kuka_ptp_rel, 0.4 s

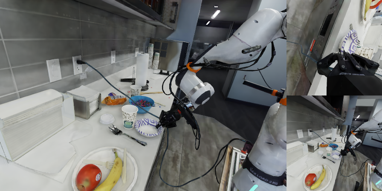R joints 0 -1 -2 -154 100 148 -52, 459 49 22, 47 51 -72, 50 53 69, 12. Camera 194 641 484, 51 -76 -40, -80 -59 11

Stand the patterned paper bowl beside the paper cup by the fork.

PTP_REL {A1 -1.23, A2 -5.16, A3 -0.90, A4 -2.88, A5 -6.27, A6 -0.68, A7 4.47}
GRIP(25.5)
